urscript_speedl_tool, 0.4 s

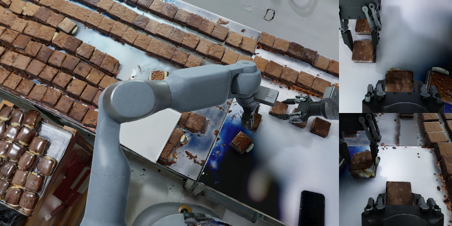R 410 1054 372, -56 79 26, 43 0 90, 54. L 303 1040 324, 32 94 -12, -43 3 -90, 59. Camera 1070, 0 95 32, 100 0 0

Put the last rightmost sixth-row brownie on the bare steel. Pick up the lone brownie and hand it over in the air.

speedl(in_tool([0.100, 0.007, -0.036, -0.01, -0.01, 0.00]), a=5) # right
rq_move(85) # right
speedl(in_tool([-0.042, -0.003, -0.122, 0.02, 0.02, -0.05]), a=5) # left
rq_move(62) # left
